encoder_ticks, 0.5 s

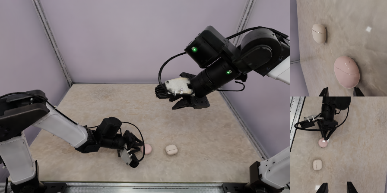R joints 63 83 103 -75 -1 -46, 156 -100 337, 25 52 -82, 90 20 40, 23. L joints -58 104 34 34 16 92, 184 22 43, 18 -80 -56, -28 51 -82, 31. Camera -179 -11 642, 77 1 -64, 1 -100 -1
2762,2992,3220,1196,2035,1530,23,1393,3229,2440,2429,2227,3099,31

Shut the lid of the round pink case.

2762,2992,3220,1196,2035,1529,22,1427,3052,2423,2260,2256,3113,30
